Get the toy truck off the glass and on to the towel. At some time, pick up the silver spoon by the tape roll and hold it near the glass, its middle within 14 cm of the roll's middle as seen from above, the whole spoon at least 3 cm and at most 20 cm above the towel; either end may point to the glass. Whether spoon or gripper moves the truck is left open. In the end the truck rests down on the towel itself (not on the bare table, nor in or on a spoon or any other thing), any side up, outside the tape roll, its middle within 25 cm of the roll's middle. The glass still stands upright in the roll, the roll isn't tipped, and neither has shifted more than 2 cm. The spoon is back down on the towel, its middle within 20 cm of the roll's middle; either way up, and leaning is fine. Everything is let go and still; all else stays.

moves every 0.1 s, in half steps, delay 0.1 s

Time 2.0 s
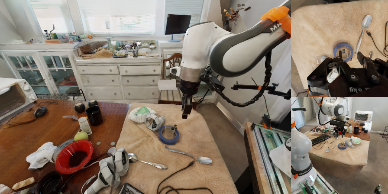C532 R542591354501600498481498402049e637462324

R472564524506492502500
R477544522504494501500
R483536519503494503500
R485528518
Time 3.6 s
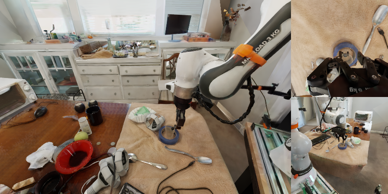C532 R539608356500600499484499401049e624466330

R497500514
R497500509
R499502504
hold
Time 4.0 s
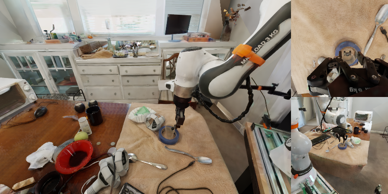C532 R538607358500600500485500401049e623466330

hold
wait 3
R500508500500494500500
R500516500500488500500
R502522501500486500500
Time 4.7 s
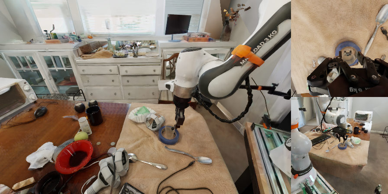C532 R538608358500600500488500401049e623466330

R502524501501486498500
R504524501499492497500
R501522503
R499520502
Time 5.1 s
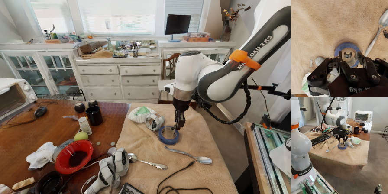C532 R538611358500600500493500400049e621467331

R499518504
R499512502
R499506502
hold
